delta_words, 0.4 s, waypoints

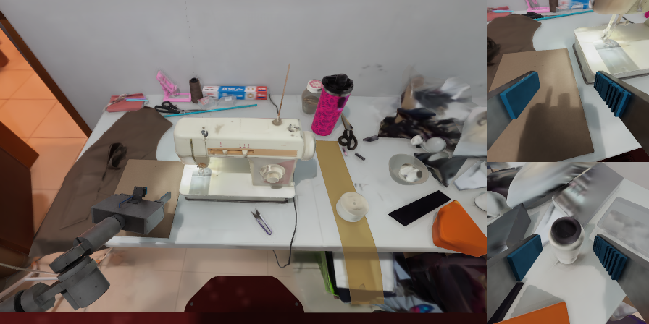R 814 629 340, 47 69 54, 76 0 -65, 66. L -267 623 337, 17 61 77, 98 -1 -21, 69. Base. Camera 732, 0 81 59, 100 0 0

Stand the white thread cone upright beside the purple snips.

R right 5 down 14 away 11 tipaway 0 close 6 L right 0 open 1 B500500500
